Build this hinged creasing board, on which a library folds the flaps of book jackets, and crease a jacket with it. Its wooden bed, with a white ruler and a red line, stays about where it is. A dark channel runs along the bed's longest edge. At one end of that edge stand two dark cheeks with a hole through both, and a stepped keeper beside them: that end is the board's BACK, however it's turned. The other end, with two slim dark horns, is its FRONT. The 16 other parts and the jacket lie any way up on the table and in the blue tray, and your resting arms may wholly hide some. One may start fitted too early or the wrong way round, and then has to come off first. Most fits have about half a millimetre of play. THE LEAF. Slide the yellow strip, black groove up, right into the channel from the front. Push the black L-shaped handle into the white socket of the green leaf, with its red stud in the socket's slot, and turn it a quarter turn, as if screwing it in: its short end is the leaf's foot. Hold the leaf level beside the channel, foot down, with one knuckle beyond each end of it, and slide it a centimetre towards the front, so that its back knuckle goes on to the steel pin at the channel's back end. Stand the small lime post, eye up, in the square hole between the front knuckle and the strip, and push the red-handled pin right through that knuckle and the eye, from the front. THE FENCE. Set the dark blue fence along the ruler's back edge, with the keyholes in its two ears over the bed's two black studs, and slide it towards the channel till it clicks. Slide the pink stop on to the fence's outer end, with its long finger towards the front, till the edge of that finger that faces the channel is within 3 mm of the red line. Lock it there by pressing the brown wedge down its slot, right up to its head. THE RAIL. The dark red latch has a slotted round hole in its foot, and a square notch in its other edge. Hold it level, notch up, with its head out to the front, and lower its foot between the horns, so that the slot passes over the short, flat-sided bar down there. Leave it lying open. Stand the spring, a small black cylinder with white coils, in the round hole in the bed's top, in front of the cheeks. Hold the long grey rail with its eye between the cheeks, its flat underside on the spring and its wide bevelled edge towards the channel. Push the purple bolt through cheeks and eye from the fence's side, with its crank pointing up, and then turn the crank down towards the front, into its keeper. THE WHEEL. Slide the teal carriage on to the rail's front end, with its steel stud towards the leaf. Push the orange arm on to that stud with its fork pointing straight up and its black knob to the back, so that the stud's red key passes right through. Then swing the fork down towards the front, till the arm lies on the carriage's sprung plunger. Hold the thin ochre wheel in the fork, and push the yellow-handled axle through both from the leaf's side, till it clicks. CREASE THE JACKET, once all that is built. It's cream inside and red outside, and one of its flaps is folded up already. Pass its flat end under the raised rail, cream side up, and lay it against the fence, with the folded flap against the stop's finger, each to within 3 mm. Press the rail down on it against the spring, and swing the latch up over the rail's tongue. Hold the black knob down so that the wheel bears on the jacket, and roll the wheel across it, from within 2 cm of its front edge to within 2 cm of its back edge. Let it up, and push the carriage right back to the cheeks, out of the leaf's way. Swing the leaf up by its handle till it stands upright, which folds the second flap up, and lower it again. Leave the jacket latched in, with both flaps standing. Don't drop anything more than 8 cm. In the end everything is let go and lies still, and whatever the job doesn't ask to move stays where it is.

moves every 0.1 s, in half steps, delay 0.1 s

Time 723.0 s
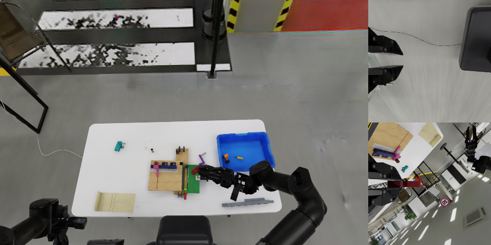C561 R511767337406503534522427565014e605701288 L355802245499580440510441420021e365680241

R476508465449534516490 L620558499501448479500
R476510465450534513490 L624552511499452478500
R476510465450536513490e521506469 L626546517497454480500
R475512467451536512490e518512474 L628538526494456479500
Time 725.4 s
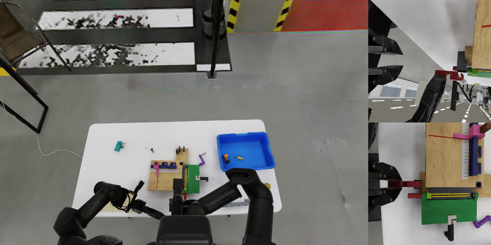C561 R487816307501596526600500497014e565727306 L466818287588534465537407502021e383744264

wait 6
R500506500
R499514498
R499522498
R499524496e488498504
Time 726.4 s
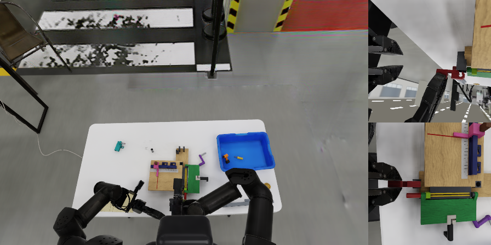C561 R487817308501596527600499497014e565727306 L466818287588534466537407502021e383744264

R500518497e488492507
R501514502
R501514502
R500516500
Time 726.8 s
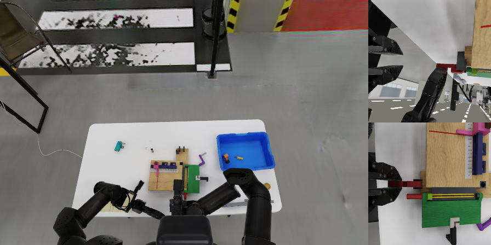C561 R487821307501596527600500497014e563727307 L466818287588534466537407502021e383744264

R500514497
R500514497
R500516497
R500512497
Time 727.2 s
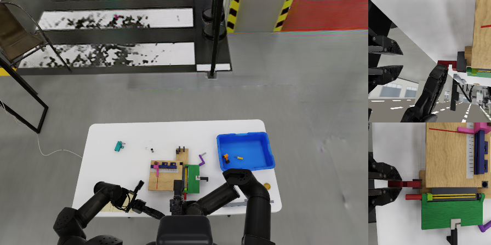C561 R487823308501596527600500497014e562727306 L466818287588534466537407502021e383744264

R500506497
R500502497
R500502497
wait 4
R500502497
R500506497
R500510500
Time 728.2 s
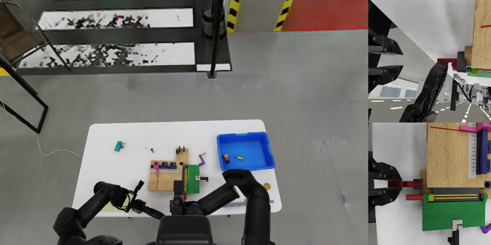C561 R487824307501596527600499497014e562728306 L466818287588534466537407502021e383744264

R500514503
R501514502
R500514500
R500512500
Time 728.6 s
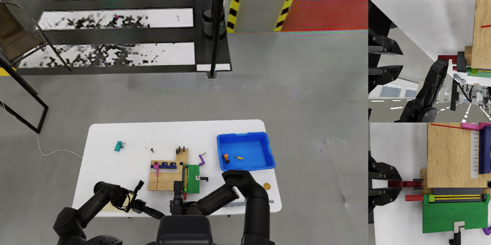C561 R487827307501596527600499497014e561729306 L466818287588534466537407502021e383744264

R500510500
R500506500
hold
hold
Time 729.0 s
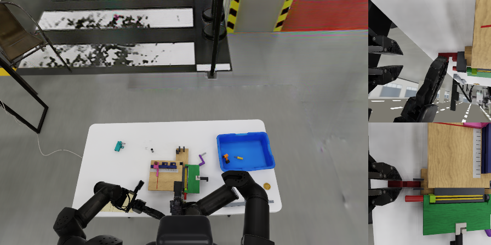C561 R487828307502596527600499497014e561730305 L466818287588534466537407502021e383744264

hold
R500500500500500500514
R500500500500500500509
R500500500500500500507
hold
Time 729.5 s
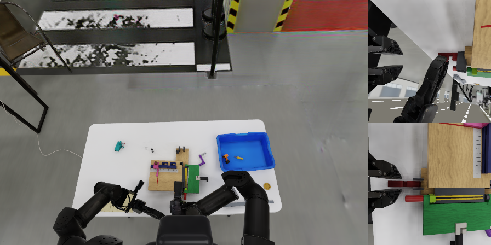C561 R487828307502596527600499497021e561730305 L466818287588534466537407502021e383744264

hold
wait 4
R500490497
R499482496
R498468494
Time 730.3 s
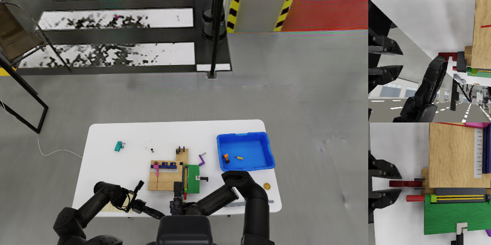C561 R487828306502596526600499497022e561730305 L466818287588534466537407502021e383744264

R498458497
R496454495
R498454494
R499460496
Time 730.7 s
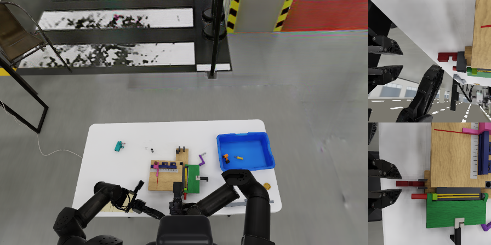C561 R487821304502596526600499497022e562727306 L466818287588534466537407502021e383744264

R498464497
R498478501e494480509
R498490504e493484508
R499496506
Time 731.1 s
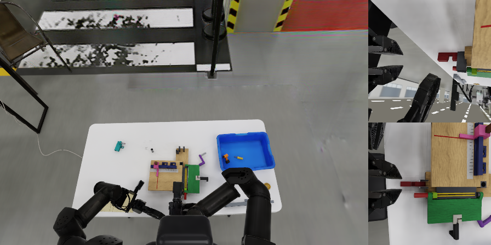C561 R487815303502596526600499497022e562725308 L466818287588534466537407502021e383744264

hold
hold
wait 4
L495496516493490500518
L491490532486482501518
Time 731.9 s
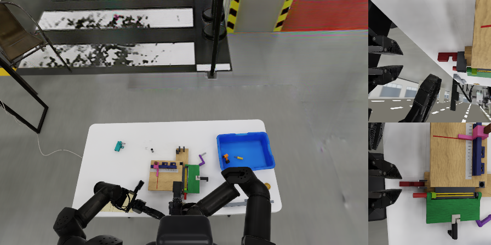C561 R487815304502596527600499497022e562724308 L466818288588533466537407503023e383744264

L480486560474468502514
L474480582464456502505
L467482595462450503500
L467484595462450503500
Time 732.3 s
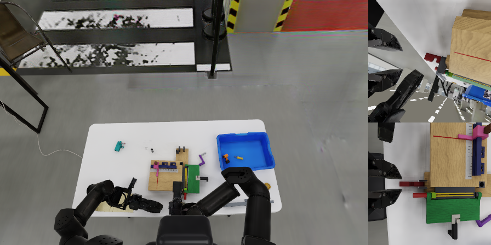C561 R487815304502596527600499497022e562724308 L462814300594529483533411531038e384744265

L466488594461450502500e498490514
L466492591460452503500e489482508
L461502585459454506500
L462500586458450504500
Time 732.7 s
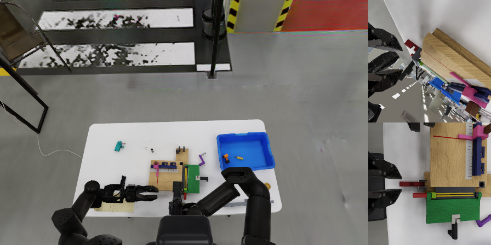C561 R487815304502596527600499497022e562724308 L457811320595528509517424563038e384743265

L463504583462448506500
L481502542472472503500
L487494540470474497500e623662351
L471488577461454495500e642662357
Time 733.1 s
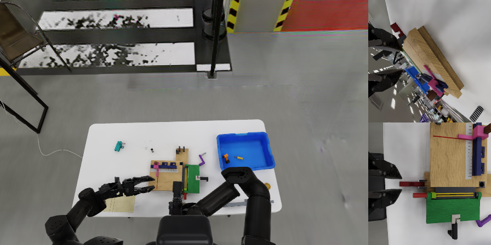C561 R487815304502596527600499497022e562724308 L453812333590537525503439579038e381743257

L433484606449432496500e628630368
L392490612437416500500e609596389
L385490607436414498500e592568430
L405488603440420498500e581548481
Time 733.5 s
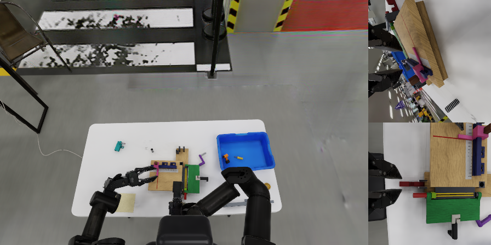C561 R487815304502596527600499497022e562724308 L451811350580545540479459589038e397761245

L432486602449430499500e577538529
L451486605454436499500e573526570
L465480607462442499500
L485486592472458499500
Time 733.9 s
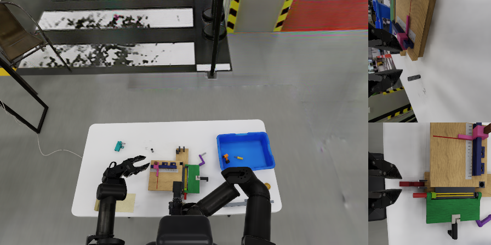C561 R487815304502596527600499497022e562724308 L437813368557563553438490578038e410767249

L495502579478468501500
L505510549488484501500
L513508528496496501500
L506508511
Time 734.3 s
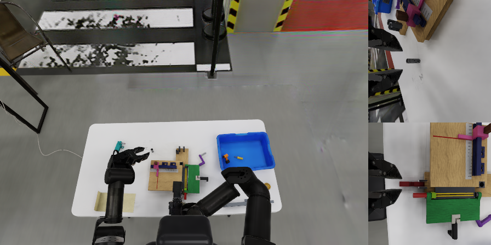C561 R487815304502596527600499497022e562724308 L435813380546570554424500566038e416766264

L505502506
hold
hold
hold
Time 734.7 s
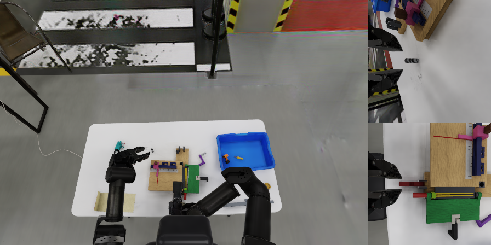C561 R487815304502596527600499497022e562724308 L436814381546571553424500565038e417765265

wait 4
L512516513
L521530524
L525532523
L517526520
L510514510
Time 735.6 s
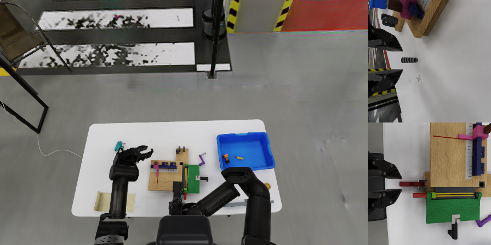C561 R487815304502596527600499497022e562724308 L439819385546571554424500565038e420765269

L509510508
L508512511
L513512510e496494511
L510510507e494494509
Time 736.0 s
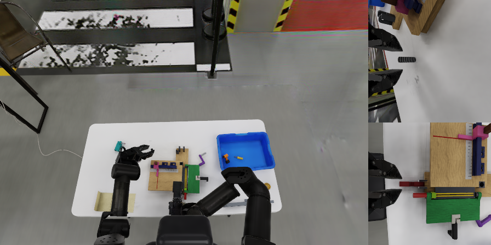C561 R487815304502596527600499497022e562724308 L441822388546571554424500565038e421764271

L505510506
L506510508
L509510508
L508506507
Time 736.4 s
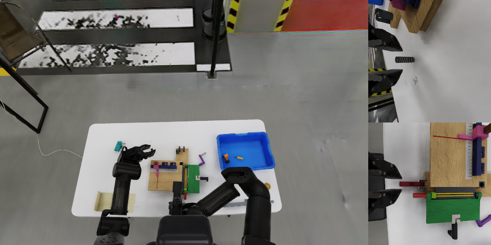C561 R487815304502596527600499497022e562724308 L442824389546571553424500565038e421763273

L504502502
hold
hold
hold
L503500500502500499461
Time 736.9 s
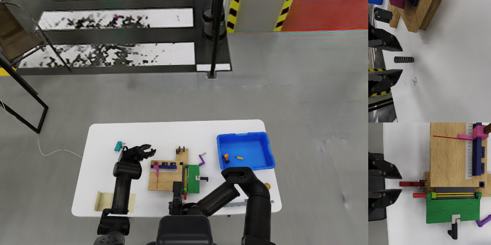C561 R487815304502596527600499497022e562724308 L443825390546571553424500565038e421763273

L502500499500500500461
L500502497499500498471
L499502498500500500488
L497502500500500500488
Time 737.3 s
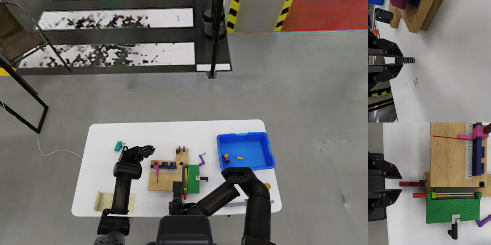C561 R487815304502596527600499497022e562724308 L443825390546571553424500565013e421763273

L497502500500500500488
hold
hold
hold
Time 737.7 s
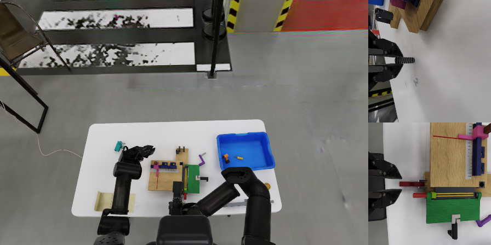C561 R487815304502596527600499497022e563724308 L443825390546571554425500566013e421763273

hold
R506500498496498511500
R511498494492498519500
R528494494487500535500
R532490489484500552500
R552490489487510555500
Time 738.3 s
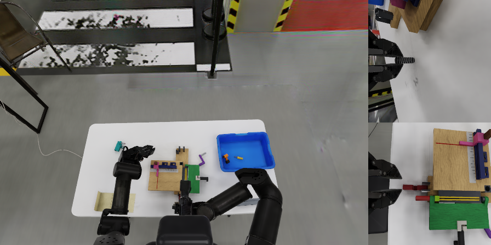C561 R488814302480596520598521499022e578722302 L443825390546571554425500566013e421763273

R555490483490514556500
R565492476499524551500
R573492474508534547500e609506352
R584492459520538523500e576518362
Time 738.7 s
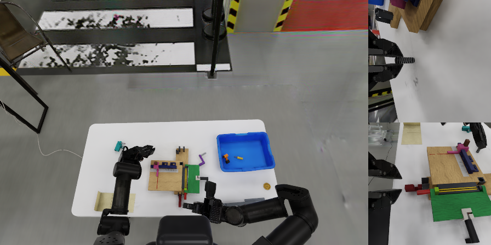C561 R497810301445580524580559489022e606719281 L443825390546571554425500566013e421763273

R597492456530540500500
R580490444529520478500
R579498445525504456500
R562490463524488452500
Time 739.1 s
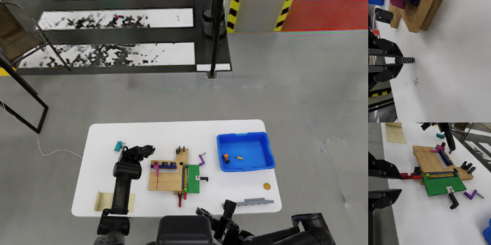C561 R515806296456572553581558489022e616722262 L443825390546571554425500566013e421763273

R556494468518478451500
R553492477515468451500
R549488485513462455500e529444445
R548486491511458459500e530436427
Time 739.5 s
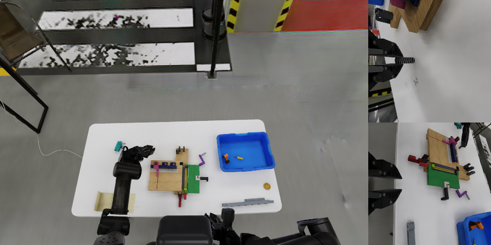C561 R525805289471578556596526513022e619717256 L443825390546571554425500566013e421763273

R546484495510456460500
R536484501508466471500
R523484507507476482500
R514492505504488492500
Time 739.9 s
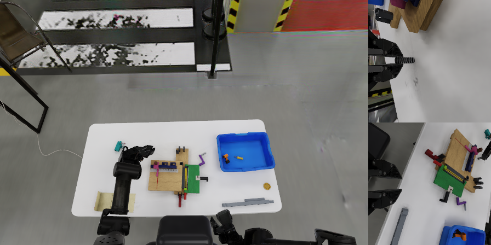C561 R533803286475582552591502541022e623708244 L443825390546571554425500566013e421763273

R506494508
hold
hold
hold
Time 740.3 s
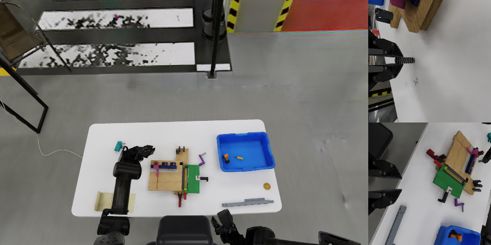C561 R534802287475581552590500544022e623706241 L443825390546571554425500566013e421763273

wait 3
L500488500
L500476500
L498446514506502508490
L495422529512502516490
L488404554524504532490
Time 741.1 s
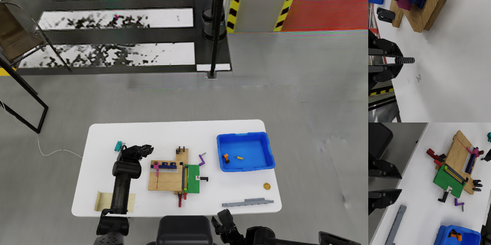C561 R534802287475581552590500544022e623706240 L441820390543573554424496565013e420763273

L483396573532504546490
L489386581536506551490
L496376581537508549490e484474535
L507368575538510547490e483472533
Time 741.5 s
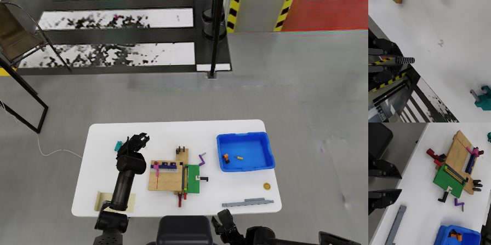C561 R534802287475581552590500544022e623706240 L435801404520570568432460561013e419760277

L516366568538512544490
L532364561539512541490
L535362556539512541490
L547360549539516538490
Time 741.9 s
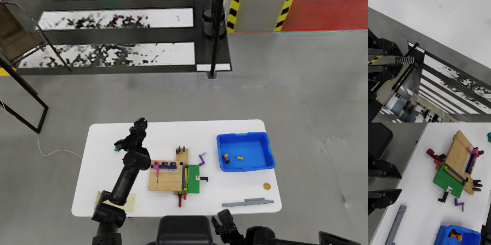C561 R534802287475581552590500544022e623706240 L435776417503554584454426549013e416755283

L552362546539516538490
L562364536538516537490
L572366528537516535490
L582370518538518534490
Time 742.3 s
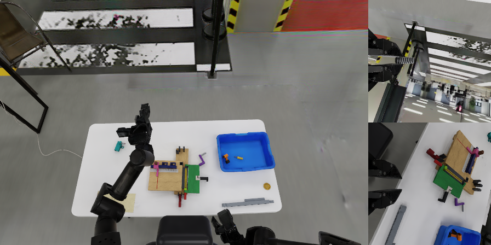C561 R534802287475581552590500544022e623706240 L443750425500531595481407530013e416750289

L588372511537518532490
L594380501537520532490
L599378498537520532490e513482520
L605390486536520531490e513484518
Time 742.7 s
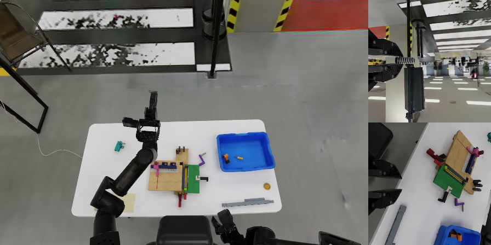C561 R534802287475581552590500544022e623706240 L459726427506505600507400505013e416746293

L611396478536522531490
L617406469536524531490
L617410462536524531490
L621420454535524529490
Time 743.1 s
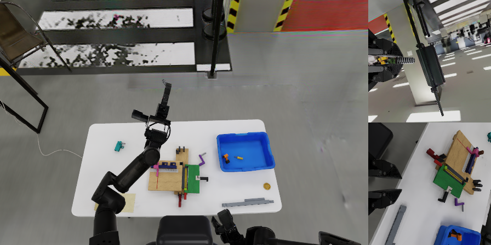C561 R534802287475581552590500544022e623706240 L479706423521483596527406478013e418742297

L623424450535524529490
L625438440533526530490
L626448432534526532490
L626462425533526530490e512486513
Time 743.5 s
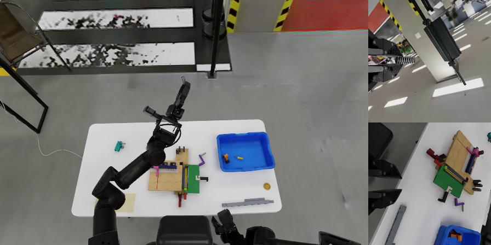C561 R534802287475581552590500544022e623706240 L502693413541468585540423451013e419738300

L625468420531528531490e515486514
L624480416531528531490
L619480412533528530490
L617502406530528530490
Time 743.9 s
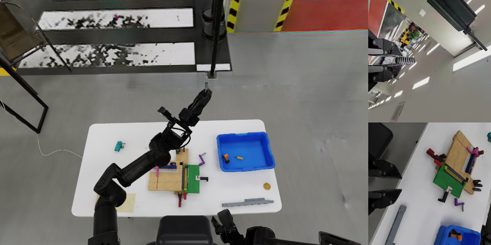C561 R534802287475581552590500544022e623706240 L525689397563462567544447428013e421735303

L611514401530528533490
L605530397528530534490
L600532394530532533490
L593544394529530535490
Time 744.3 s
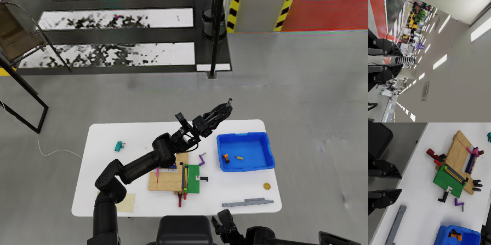C561 R534802287475581552590500544022e623706240 L546693379583466545538473411013e422730305

L590552394529530535490
L577564394528530537490
L567578396528530537490
L552588400527530539490
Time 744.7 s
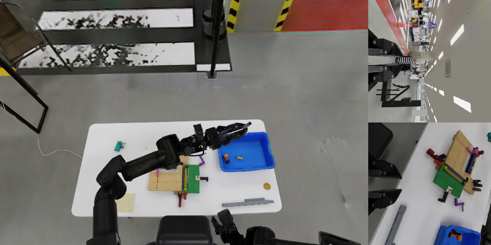C561 R534802287475581552590500544022e623706240 L561706359596482522522501402013e424725308

L546596402526530541490
L535602408529530541490e514480509
L527608409527530542490e519482508
L511614422524528542490
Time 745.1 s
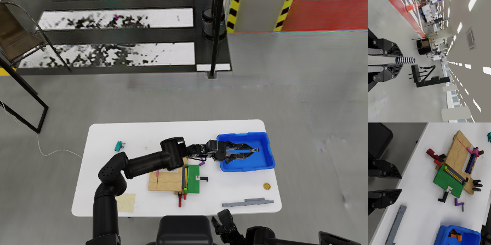C561 R534802287475581552590500544022e623706240 L569727342600509501499523403013e426720310

L502616426527528542490
L484624439527526545490
L472626446526526548490
L457626463527524549490
